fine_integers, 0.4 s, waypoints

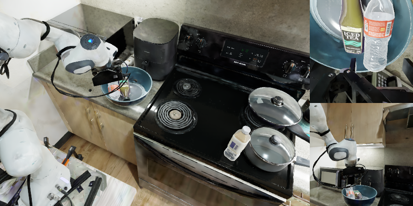R 514 -4 146, 43 18 -89, -60 79 -13, 73. Camera -129 -550 853, 60 27 -75, 42 -91 1
51440,-377,14594,-8865,25085,331,7323

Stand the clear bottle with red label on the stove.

51428,879,13447,-8846,25295,277,7372
